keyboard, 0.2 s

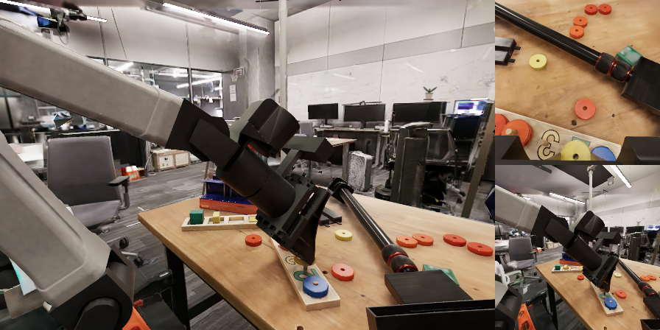R 79 222 356, 68 68 28, 41 -4 -91, 32. Camera 276, -1 21 98, 100 3 0

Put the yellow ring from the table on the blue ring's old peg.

> f1 w1 i1 e1 x32
